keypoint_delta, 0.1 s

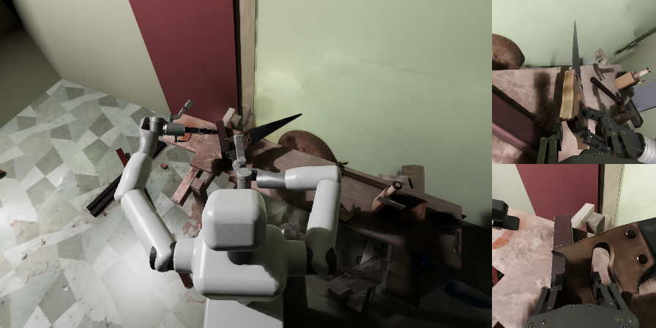R -72 1014 715, -23 38 89, 97 10 21, 37. L -156 945 754, 92 35 17, 38 -74 -55, 51. Camera 1145, -1 85 52, 100 1 0

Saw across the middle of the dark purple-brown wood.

R485502480498464503424456495 L500500498503494498500502503
